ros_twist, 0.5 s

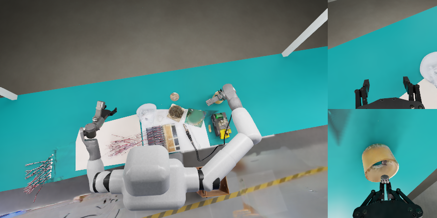R 573 -495 108, 36 -17 -92, 83 51 24, 5. L 469 337 170, 79 -21 -58, -26 -96 -1, 72. Camera 55 -49 1254, 34 0 -94, -3 -100 -1

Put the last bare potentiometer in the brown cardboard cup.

right_twist: {linear: {x: 0.009, y: -0.004, z: -0.020}, angular: {x: -0.01, y: -0.01, z: 0.00}}
right_gripper: {position: 0.000}
left_twist: {linear: {x: 0.000, y: 0.000, z: 0.000}, angular: {x: 0.00, y: 0.00, z: 0.00}}
left_gripper: {position: 0.072}
